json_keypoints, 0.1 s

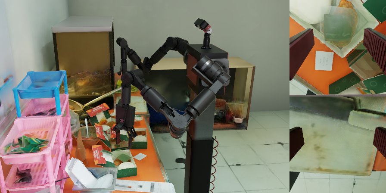R 442 -434 128, -1 0 -100, 1 -100 0, 86. L 481 461 115, 6 -4 -100, 79 -61 7, 66. Camera 508 1778 859, -10 -93 -34, -99 10 0
{"right": {"points": [443.3, -433.2, 247.8, 441.8, -380.7, 127.7, 443.1, -486.3, 128.0]}, "left": {"points": [473.7, 465.6, 234.9, 515.0, 434.3, 118.4, 446.6, 486.7, 112.1]}}

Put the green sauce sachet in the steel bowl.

{"right": {"points": [443.4, -433.3, 247.9, 441.8, -380.8, 127.8, 443.2, -486.4, 128.1]}, "left": {"points": [472.8, 465.0, 223.5, 514.3, 433.6, 107.0, 446.0, 486.1, 100.6]}}
